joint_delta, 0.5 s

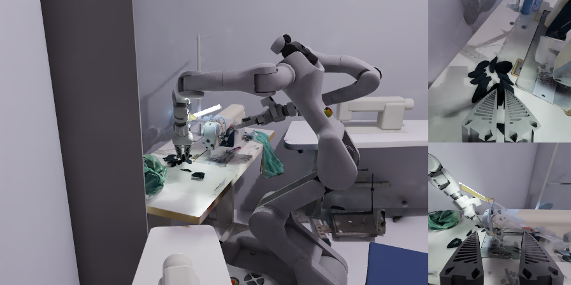R joints -142 3 9 -160 6 1 7, 282 -259 210, 93 1 -37, 2 -100 1, 119. L joints -37 13 112 -75 -88 43 -6, 545 -111 41, 16 -37 -92, -92 -40 0, 17. Camera -327 1667 840, 34 -87 -34, -93 -37 0

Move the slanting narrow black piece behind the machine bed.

R500500500500500500500499 L510491503514509491497498
